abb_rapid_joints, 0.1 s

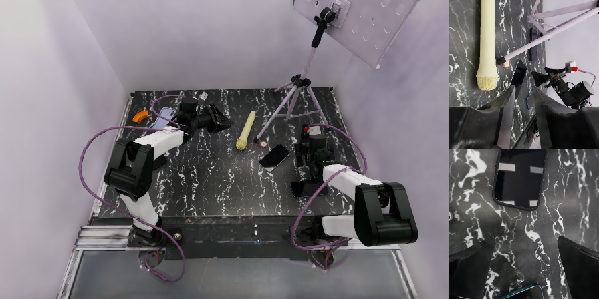R joints 4 77 28 6 19 -8, 317 -344 42, 71 -28 -65, -6 -94 34, 90. L joints -20 105 67 12 34 -55, 415 22 158, 50 -79 -36, -10 -47 88, 25. Camera -122 23 851, 51 2 -86, 0 -100 -2
T_ROB_R: MoveAbsJ [4.1,76.9,28.2,5.7,19.1,-8.3], vmax, fine, tool0;
T_ROB_R: g_MoveTo 89.9;
T_ROB_L: MoveAbsJ [-20.4,105.0,66.7,12.4,34.3,-55.2], vmax, fine, tool0;
T_ROB_L: g_MoveTo 24.8;

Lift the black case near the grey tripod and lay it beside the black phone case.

T_ROB_R: MoveAbsJ [1.3,79.9,31.5,13.3,13.4,-1.5], vmax, fine, tool0;
T_ROB_R: g_MoveTo 90.2;
T_ROB_L: MoveAbsJ [-20.5,105.1,66.8,12.4,34.9,-55.1], vmax, fine, tool0;
T_ROB_L: g_MoveTo 24.4;
